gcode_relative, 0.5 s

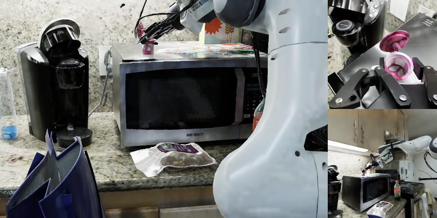R 843 -18 337, 64 52 -57, 63 -78 0, 50. Camera -431 351 536, 90 -30 -31, -31 -95 1

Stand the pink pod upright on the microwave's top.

G91 G1 X-0.6 Y0.0 Z0.9 A0.1 B-0.1 C-0.2 S79.6
